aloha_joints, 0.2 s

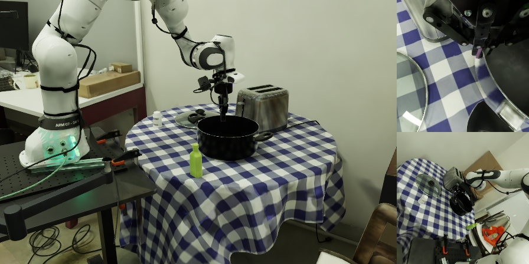R joints -2 36 -1 -108 -2 145 26, 632 -27 91, 0 0 -100, -45 -89 0, 4. Camera -207 -1185 609, 49 79 -38, 85 -53 0
[-0.033, 0.625, -0.012, -1.893, -0.029, 2.527, 0.460, 0.05]

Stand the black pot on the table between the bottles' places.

[-0.034, 0.588, -0.010, -1.911, -0.027, 2.507, 0.459, 0.00]
